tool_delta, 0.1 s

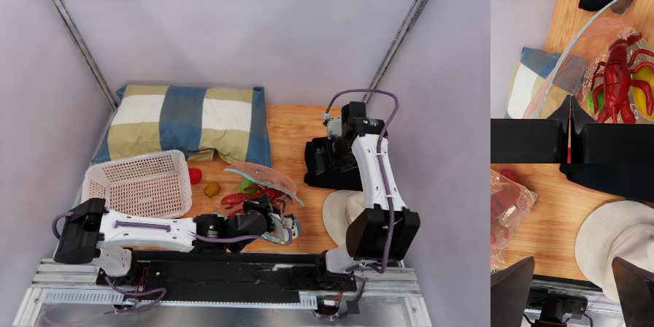R 289 712 441, -6 95 32, 99 1 15, 81. L 77 684 325, 63 31 71, 24 79 -57, 0. Camera 919, 2 84 54, 100 -2 0

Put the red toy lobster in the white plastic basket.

R500500500500500500499 L482516466497496490515
